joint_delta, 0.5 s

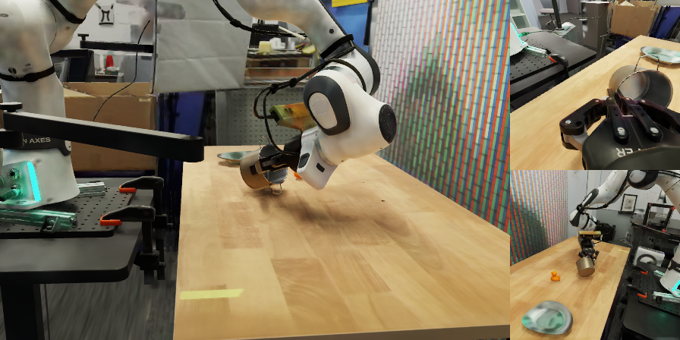R joints -6 48 -2 -97 35 84 19, 441 94 66, -65 65 -40, 71 70 0, 5. Camera 384 -1047 339, 4 97 -23, 100 -4 1

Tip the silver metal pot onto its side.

R500501499502499498500524
